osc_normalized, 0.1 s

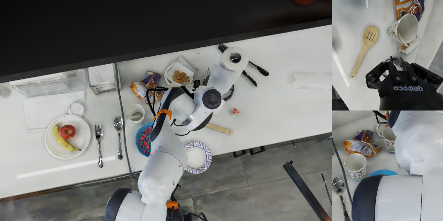R 704 -325 132, 37 2 -93, 92 12 37, 30. Camera 322 -159 1265, 27 -2 -96, -8 -100 0

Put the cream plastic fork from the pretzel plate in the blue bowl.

[0.017, -0.002, -0.007, 0.003, -0.004, -0.008, 0.31]
